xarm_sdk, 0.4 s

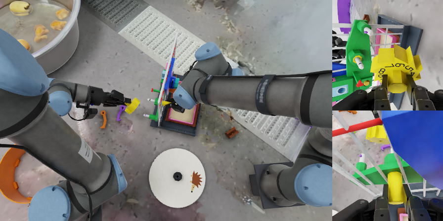R 361 19 175, 4 72 -69, 92 -30 -26, 21. L 391 204 152, -3 -85 -52, 1 52 -85, 27. Camera 43 84 973, 34 -6 -94, -8 -100 3
right.set_servo_cartesian([360.8, 18.8, 175.1, -159.1, -42.3, 57.4])
right.set_gripper_position(205)
left.set_servo_cartesian([390.5, 204.4, 151.7, -121.4, -0.4, 178.3])
left.set_gripper_position(262)

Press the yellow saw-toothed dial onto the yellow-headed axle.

right.set_servo_cartesian([361.9, 20.9, 176.0, -159.2, -42.8, 57.5])
right.set_gripper_position(0)
left.set_servo_cartesian([398.1, 180.9, 161.6, -114.9, -19.0, 191.2])
left.set_gripper_position(0)
